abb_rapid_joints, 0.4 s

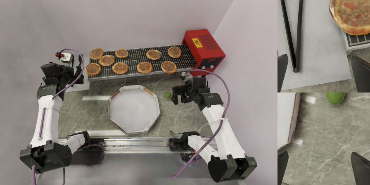R joints 3 55 54 -49 -12 -8, 240 -256 198, 62 25 -75, 30 -95 -7, 85. L joints 13 62 62 -27 11 12, 338 360 281, 89 2 -46, -3 -100 -9, 85. Camera -121 -3 856, 51 -1 -86, -1 -100 1
T_ROB_R: MoveAbsJ [3.3,54.7,53.9,-48.6,-12.4,-7.6], vmax, fine, tool0;
T_ROB_R: g_MoveTo 85.2;
T_ROB_L: MoveAbsJ [13.4,62.3,62.0,-27.1,11.3,11.6], vmax, fine, tool0;
T_ROB_L: g_MoveTo 85.2;

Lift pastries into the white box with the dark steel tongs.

T_ROB_L: MoveAbsJ [17.0,70.3,64.4,-9.9,10.5,13.0], vmax, fine, tool0;
T_ROB_L: g_MoveTo 79.2;
